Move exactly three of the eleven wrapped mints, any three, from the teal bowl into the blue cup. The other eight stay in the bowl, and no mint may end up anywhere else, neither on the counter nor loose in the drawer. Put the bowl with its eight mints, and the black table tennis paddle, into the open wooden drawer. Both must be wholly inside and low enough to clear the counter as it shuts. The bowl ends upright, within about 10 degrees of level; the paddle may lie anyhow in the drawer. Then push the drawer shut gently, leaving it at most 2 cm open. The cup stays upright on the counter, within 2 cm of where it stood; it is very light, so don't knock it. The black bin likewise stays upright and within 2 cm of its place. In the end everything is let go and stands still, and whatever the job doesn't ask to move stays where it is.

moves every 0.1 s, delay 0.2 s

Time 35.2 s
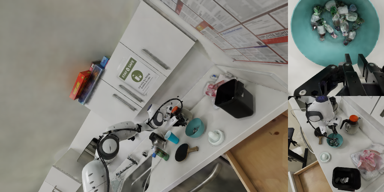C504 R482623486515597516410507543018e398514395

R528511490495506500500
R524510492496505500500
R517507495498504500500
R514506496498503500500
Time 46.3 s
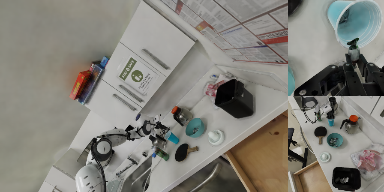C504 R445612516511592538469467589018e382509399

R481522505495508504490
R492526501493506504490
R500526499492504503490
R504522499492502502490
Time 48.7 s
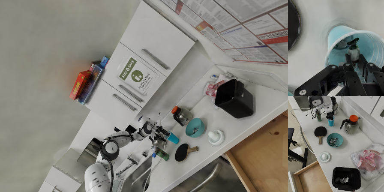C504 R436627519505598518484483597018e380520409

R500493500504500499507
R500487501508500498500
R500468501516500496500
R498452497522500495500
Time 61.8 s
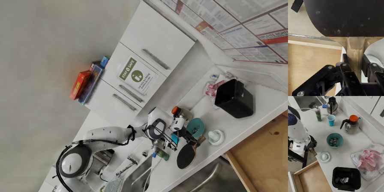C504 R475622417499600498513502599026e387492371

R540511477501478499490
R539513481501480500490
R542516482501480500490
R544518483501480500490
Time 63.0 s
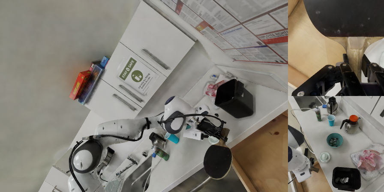C504 R504628392501600498458502591026e403501371

R536543490502484501490
R532549493502486501490
R526555498502489501490
R522559502502492500490
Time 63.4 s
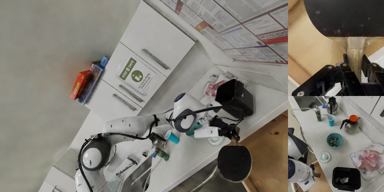C504 R512634386500600498443502582026e412507371

R519559504502494499490
R517560506502496498490
R515561506502497498490
R514559506503498497490
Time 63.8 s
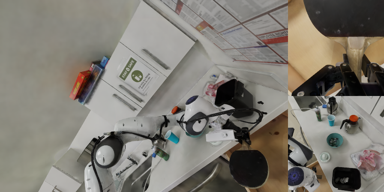C504 R515648385498600497438501578026e419516373

R513560505503498497490
R513561504503499497490
R512560504503499498490
R512557504503499498490
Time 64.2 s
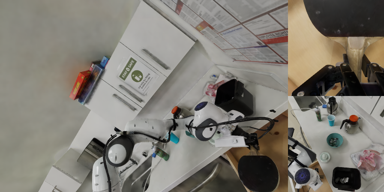C504 R516662386498600497437501578026e425524375

R512551503503499498490
R512545503503499497490
R511534503503499497490
R510530502503499497490
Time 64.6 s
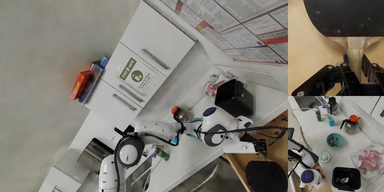C504 R517674387497600497437500578026e429533376

R509527502503499497490
R508526502503499498490
R507524501503499498490
R506524501503499498490
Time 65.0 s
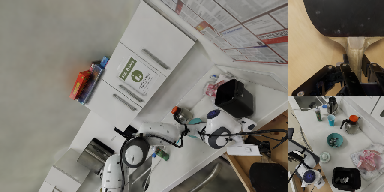C504 R517680387498600497437501578026e431537376

R506524500503499498490
R506524500503499497490
R506525500503499497490
R506523500503499498490
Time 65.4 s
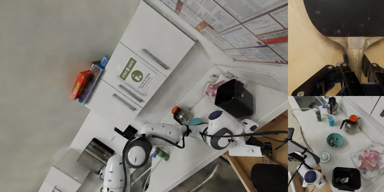C504 R518682387498600497437501578026e432540376

R505520501503499498490
R506518501503499498490
R505516501503499498490
R505515500503499498490
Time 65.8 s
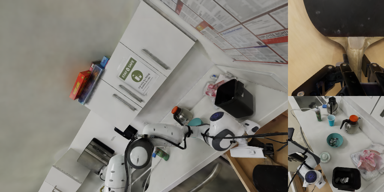C504 R518685387498600497437501578026e432542376

R504515500503499498490
R504513499
R503510499
R502505500
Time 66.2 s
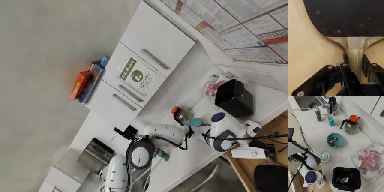C504 R518687387499600499437500577026e433543376

R501500501
R501498502
R500498501
hold
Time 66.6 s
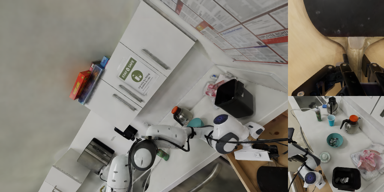C504 R519689387500600500436500577026e434545375

R498499499
R498499499
R498499499
R498499499
R498499499
R498499499
R498499499499500500514
R498499499499500500514
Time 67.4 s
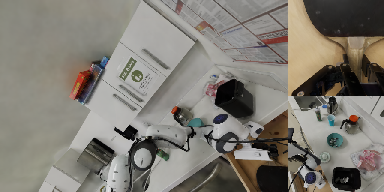C504 R520689387500600500436500577026e434545375

R498487499499500500514
R498476499499500500508
R498460499
R495449499499499501500
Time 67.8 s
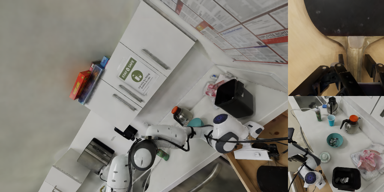C504 R520688387500600500436500577040e433544375

R492436498500497501500
R489426497500495502500
R486420496499494502500
R484417495499493502500
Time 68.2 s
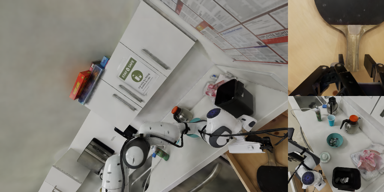C504 R523675388503600501436501577040e430535374

R479418500499492502500
R474421505499491502500
R464429515499489501500
R457435524499488500500
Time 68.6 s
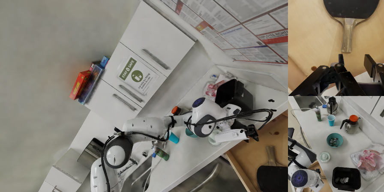C504 R523651389504600503431501573040e423520371

R454450528499489500500
R453463528499490501500
R455472525499491501500
R466483514499494501500
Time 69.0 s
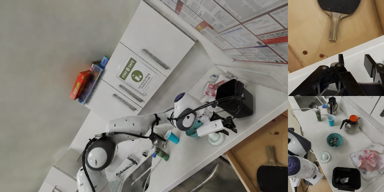C504 R515632399506600505424501565040e413508370

R468485515499494500500
R469485518499494499500
R467483525499493499500
R473486520499495498500
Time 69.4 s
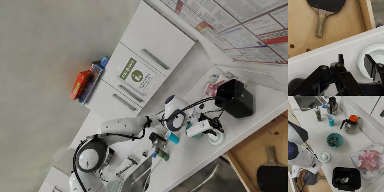C504 R505627407505600506419500559040e405502370

R473486523499495498500
R473486524499495497500
R472486529500494496500
R478488522500496497500
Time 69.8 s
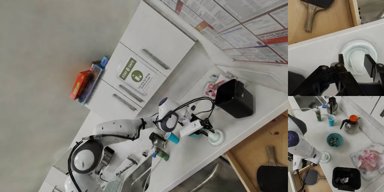C504 R497624415504600507415500553040e401499370

R477489524500496497500
R477490526500495496500
R475490531500493495500
R480492525499495496500
